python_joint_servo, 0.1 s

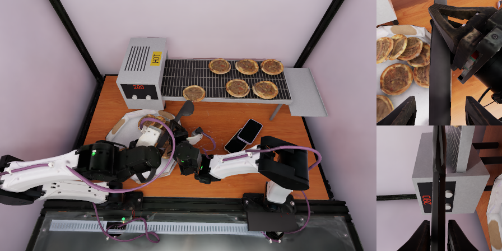R joints 77 100 47 49 56 94, 241 78 226, 94 34 -3, -5 3 -100, 14. L joints -81 52 59 -67 -37 -46, 129 125 249, 66 -31 -69, -42 -91 1, 44. Camera -147 1 851, 52 2 -85, 2 -100 -2
right.servo_j([1.336, 1.737, 0.827, 0.863, 0.974, 1.648])
right.gripper.move(0.014)
left.servo_j([-1.411, 0.900, 1.025, -1.166, -0.641, -0.803])
left.gripper.move(0.044)

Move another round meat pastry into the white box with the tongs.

right.servo_j([1.336, 1.740, 0.828, 0.863, 0.971, 1.652])
right.gripper.move(0.000)
left.servo_j([-1.408, 0.905, 1.002, -1.132, -0.653, -0.792])
left.gripper.move(0.043)
